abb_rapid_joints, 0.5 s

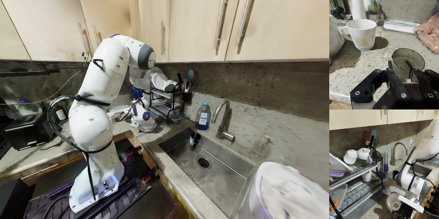R joints 1 31 35 -141 114 135 0, 302 438 83, -6 91 -41, 99 9 7, 34. Camera -9 -413 561, 62 66 -42, 73 -68 1
MoveAbsJ [0.6,30.5,35.4,-141.0,113.5,135.4,0.0], vmax, fine, tool0;
g_MoveTo 33.5;

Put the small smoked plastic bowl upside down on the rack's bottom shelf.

MoveAbsJ [5.1,34.2,35.9,-136.4,118.2,138.5,-1.4], vmax, fine, tool0;
g_MoveTo 24.1;
